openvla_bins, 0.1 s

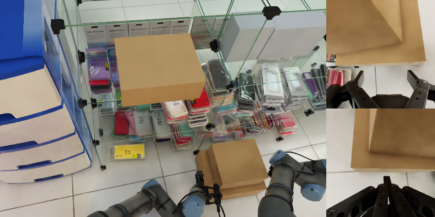R 515 329 1258, -52 30 80, -13 -95 27, 1. L 189 361 1216, 27 -1 96, 10 100 -1, 88. Camera 1319, 9 -51 -86

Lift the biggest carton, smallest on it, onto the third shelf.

126 132 133 128 128 128 0 129 131 134 128 128 128 255
